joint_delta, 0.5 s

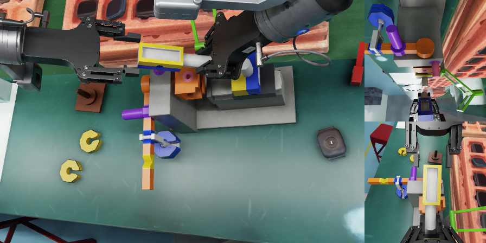R joints 79 62 -93 -110 51 19 47, 346 -45 224, -5 74 -67, 100 6 0, 18. L joints -71 69 80 -115 121 -20 43, 342 50 273, 5 -85 -52, 100 6 0, 46. Camera 149 -197 696, 21 34 -92, 8 -94 -34

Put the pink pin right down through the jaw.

R458562488472582491488482 L463446533535606380528484
